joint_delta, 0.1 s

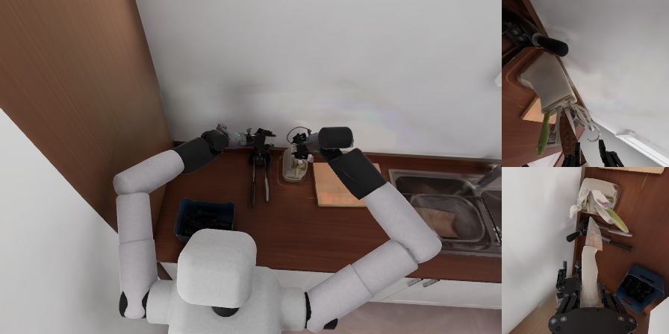R joints 135 51 -116 -89 -146 -21 -65, 523 -187 430, 48 32 -82, -83 -12 -54, 29. L joints -111 13 126 -61 127 18 18, 623 -111 346, 42 -81 -42, 56 -14 82, 31. Camera -134 -42 1257, 56 0 -83, 5 -100 3

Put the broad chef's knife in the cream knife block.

R508497471490507504524471 L500500500500500500500499
